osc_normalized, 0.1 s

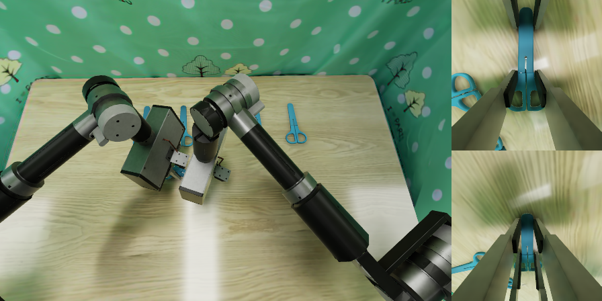R 450 69 18, 2 6 -100, -94 34 0, 15. L 471 131 18, -9 -25 -96, -95 32 1, 21. Camera 268 41 621, 39 -4 -92, -4 -100 3

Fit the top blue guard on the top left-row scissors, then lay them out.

[0.001, -0.004, -0.003, 0.000, 0.000, 0.000, 0.75, 0.006, 0.020, -0.006, 0.000, 0.000, 0.000, 0.61]
